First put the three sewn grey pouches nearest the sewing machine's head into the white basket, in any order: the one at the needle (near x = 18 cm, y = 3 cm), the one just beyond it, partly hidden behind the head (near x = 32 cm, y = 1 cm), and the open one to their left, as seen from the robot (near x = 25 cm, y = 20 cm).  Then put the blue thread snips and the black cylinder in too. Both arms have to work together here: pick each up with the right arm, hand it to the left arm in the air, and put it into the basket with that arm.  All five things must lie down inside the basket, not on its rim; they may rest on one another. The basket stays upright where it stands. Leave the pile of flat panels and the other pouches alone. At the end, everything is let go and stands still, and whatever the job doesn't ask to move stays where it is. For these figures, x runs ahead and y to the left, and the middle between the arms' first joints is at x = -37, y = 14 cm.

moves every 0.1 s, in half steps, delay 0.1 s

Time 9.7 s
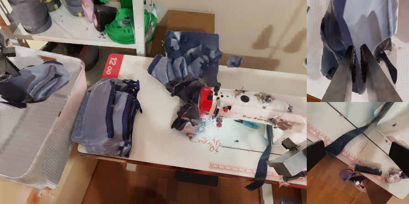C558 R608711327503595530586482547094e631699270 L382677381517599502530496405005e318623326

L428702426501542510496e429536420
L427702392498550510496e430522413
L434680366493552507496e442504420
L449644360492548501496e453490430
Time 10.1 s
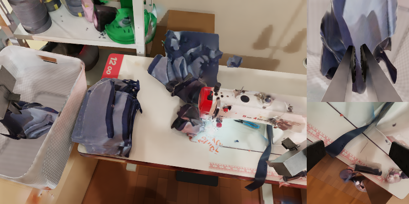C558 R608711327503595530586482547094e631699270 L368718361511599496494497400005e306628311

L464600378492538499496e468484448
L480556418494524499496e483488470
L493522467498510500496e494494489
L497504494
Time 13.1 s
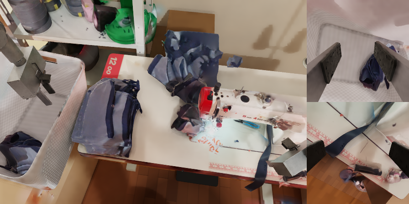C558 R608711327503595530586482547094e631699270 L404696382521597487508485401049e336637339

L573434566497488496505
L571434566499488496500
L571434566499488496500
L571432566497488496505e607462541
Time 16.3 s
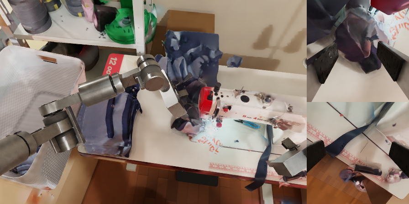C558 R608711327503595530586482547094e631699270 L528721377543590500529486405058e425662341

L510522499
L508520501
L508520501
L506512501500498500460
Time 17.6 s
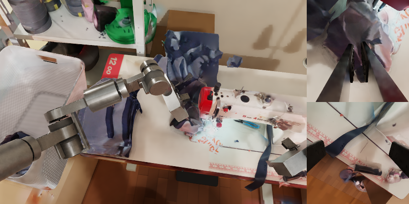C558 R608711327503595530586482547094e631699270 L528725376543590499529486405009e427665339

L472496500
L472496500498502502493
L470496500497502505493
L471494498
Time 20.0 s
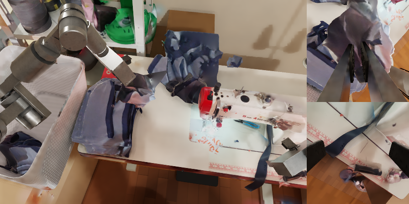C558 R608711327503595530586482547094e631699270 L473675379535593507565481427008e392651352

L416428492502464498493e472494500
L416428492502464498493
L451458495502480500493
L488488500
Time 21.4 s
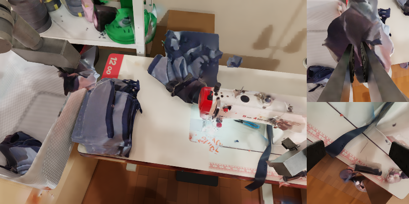C558 R608711327503595530586482547094e631699270 L419665382510596525599493487008e352633347

L326510475498444514493e367428435
L362506472498454510493e400444440
L416504480499472506493e440466460
L468502491500490502493e477488483
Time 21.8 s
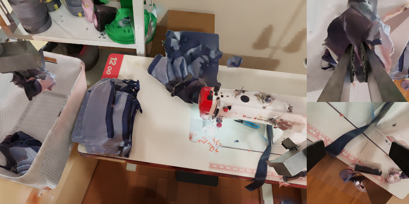C558 R608711327503595530586482547094e631699270 L390667377493597525598502520008e331622337

L493500497
hold
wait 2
L497512507500498498493e495506497
L491542520503492495493e484524488
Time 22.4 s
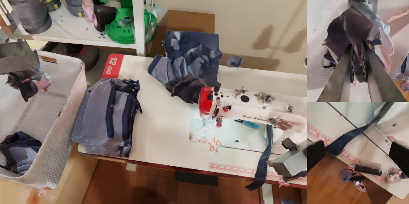C558 R608711327503595530586482547094e631699270 L390667377494597525598501521008e327623334

L479582535507486493493e470544474
L464618546509484493493e456558460
L446644544511484494493e447562445
L433660536514488498493e442560434
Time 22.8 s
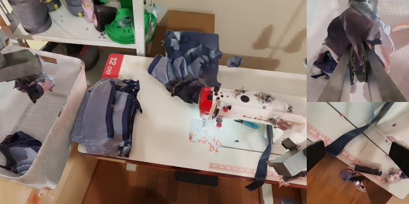C558 R608711327503595530586482547094e631699270 L383690387496595532595494531008e319632327

L422662520514496502493e441550428
L421656500513504506493e444536425
L428644478509510507493e451522430
L442626462507516507493e458510437
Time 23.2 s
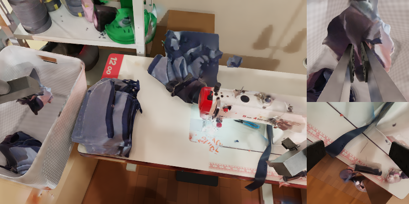C558 R608711327503595530586482547094e631699270 L368721388494591541596493529008e309640313

L457604454505518505493e466500448
L471576456501516504493e476496463
L483544468501512504493e487496480
L494518487e495498491
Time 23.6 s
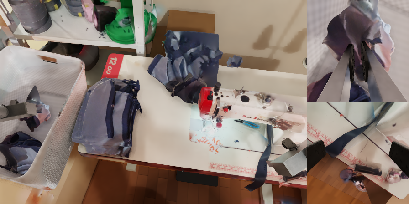C558 R608711327503595530586482547094e631699270 L361738380496590544598496518008e303640305

L498504498
hold
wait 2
L500510500
L500520500
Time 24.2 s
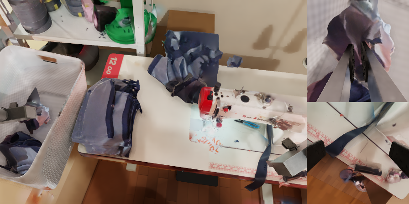C558 R608711327503595530586482547094e631699270 L361738380497590544599496517008e303641304

L502520498
L500516500e502538484
L500508500500500500536e500534484
L499506496498498498536
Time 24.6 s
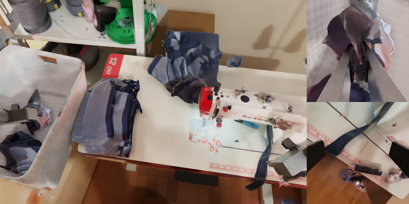C558 R608711327503595530586482547094e631699270 L361742380496590544599496517022e303645303

L500502498498500498521
hold
hold
hold
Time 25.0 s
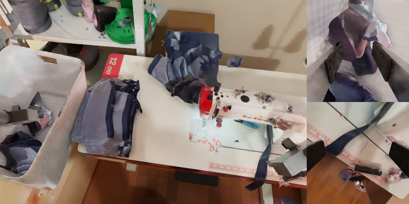C558 R608711327503595530586482547094e631699270 L362743379497590543598495517043e303645303

L523464521500516500500
L544428540500532500500
L552410553500534500500e509484523
L552410551500534498500e514494524
L554414551497536496504
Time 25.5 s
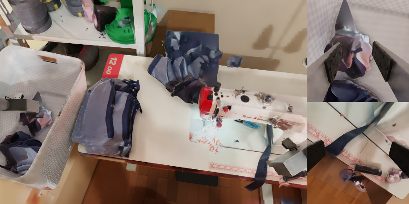C558 R608711327503595530586482547094e631699270 L372727388508591542599496491043e305641307

L552412553496536499500
L554410553498536498505
L554410553498536498500e538496551
L556410552498534498500e547500558
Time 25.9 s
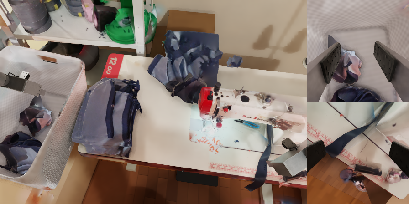C558 R608711327503595530586482547094e631699270 L381709399518592535593495464050e311637317

L560412550496536499500
L556410550496536499507
L556408552498536498507
L558410550498536498505
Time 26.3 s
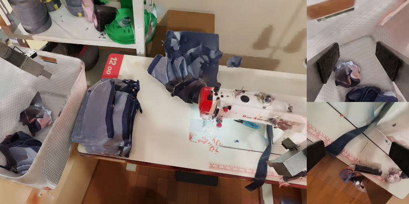C558 R608711327503595530586482547094e631699270 L392691409527593526580494440056e324634330

L558410550496536499500e589478570
L558408550496536499500e602474572
L560412548497536496500
L536446527500522498500
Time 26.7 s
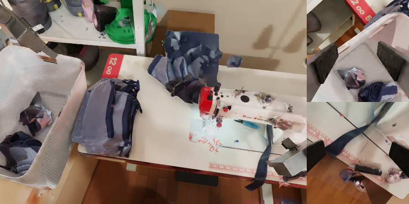C558 R608711327503595530586482547094e631699270 L403673420533593515561492421059e339628342

L513480508
hold
hold
hold
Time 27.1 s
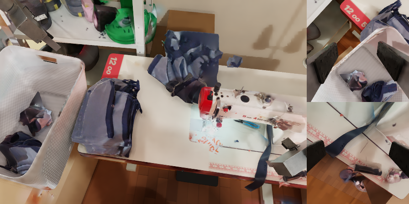C558 R608711327503595530586482547094e631699270 L405670421534593515558492419059e347625346

hold
L521508503500504498500e511504504
L578528511503516491500e539518518
L656552517506530483500e577536531
L722574511509540476500e613552538
L770586496514546472500e639564534
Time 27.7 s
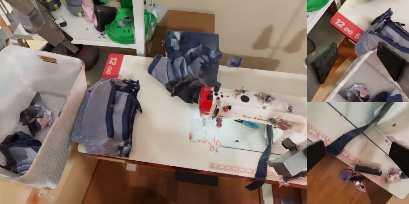C558 R608711327503595530586482547094e631699270 L434680424547588511541490409059e361631350

L799588474516548469500e659568525
L810582450517546467500e671566511
L801568429519542467500e669560495
L771552417518536471500e657550481
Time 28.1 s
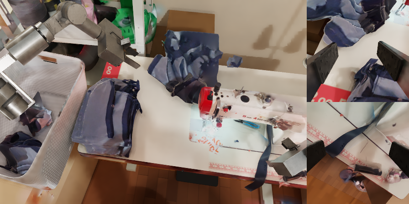C558 R608711327503595530586482547094e631699270 L496697416568573503506499400059e391644353

L728536416517528475500e636538474
L673520428513520480500e599528475
L600512455508512489500e558516481
L538504482503504495500e521506493
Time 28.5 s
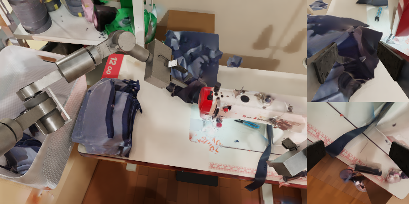C558 R608711327503595530586482547094e631699270 L534702401578563498490509401059e413650349

L507500495
hold
hold
hold
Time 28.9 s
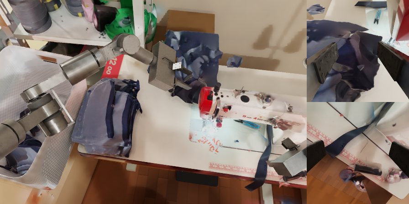C558 R608711327503595530586482547094e631699270 L534702402578563499490510401059e416651348

hold
L510508501
L518514501
L524516498500498498500
L522514499
L520516499
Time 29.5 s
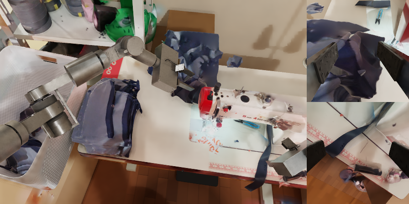C558 R608711327503595530586482547094e631699270 L538706402578562499491510401059e420651347

L522516499500500498500
L524514498
L524514498498498498500
L524512498
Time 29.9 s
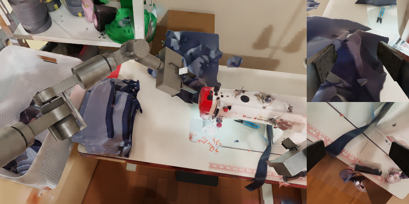C558 R608711327503595530586482547094e631699270 L542710402579562499492509401059e426650345

L514506498500500498460
L506500497500500498460e502504498
L500500500500500500460
L500502500500500500476
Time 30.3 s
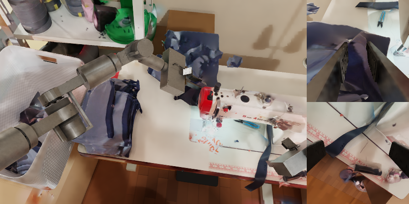C558 R608711327503595530586482547094e631699270 L545709401580560500492510401015e430649344

L500500500500500500486
L498500500500500500489
L500500500500500500491
L500502500500500500491
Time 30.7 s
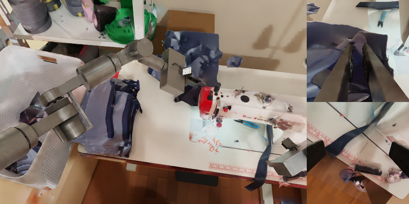C558 R608711327503595530586482547094e631699270 L544709401580560500492510401010e427649345

L500500500500500500491
L465472511500500498491
L430444520497502494491
L413436527
L415434525499502496491
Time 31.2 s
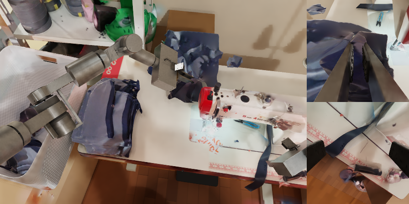C558 R608711327503595530586482547094e631699270 L533701405581559498492507401010e416651348

L414434519502500498491
L413434513
L412434507502496502491
L412434505502494502491
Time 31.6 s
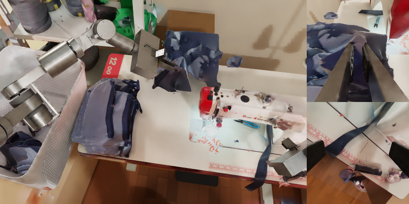C558 R608711327503595530586482547094e631699270 L515687407582558499493508401010e396650351

L411436499504490501491e403504500
L410438495502486500491e402508492
L410442491502484500491
L409442487502480500491
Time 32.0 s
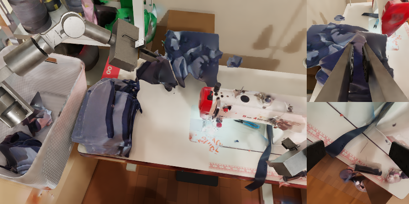C558 R608711327503595530586482547094e631699270 L497673406581558507503508400010e376649351

L411440485502480500491
L409442485502480500492e414494478
L409440485502480500492e422494475
L409442485500480500492
